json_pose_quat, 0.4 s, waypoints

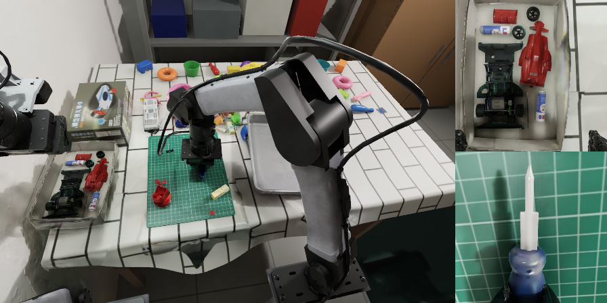R 330 -22 18, 1 1 -100, -12 -99 -1, 16. L 283 274 215, 43 -3 -90, -8 -100 0, 70. Camera -67 27 578, 61 -18 -77, -20 -98 7
{"right": {"position": [0.330, -0.022, 0.018], "rotation": [0.003, -0.998, 0.062, -0.004], "gripper": 0.016}, "left": {"position": [0.283, 0.274, 0.215], "rotation": [0.007, 0.975, -0.038, 0.219], "gripper": 0.070}}

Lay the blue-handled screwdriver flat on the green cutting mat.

{"right": {"position": [0.329, -0.022, 0.020], "rotation": [-0.001, -0.998, 0.062, -0.003], "gripper": 0.027}}
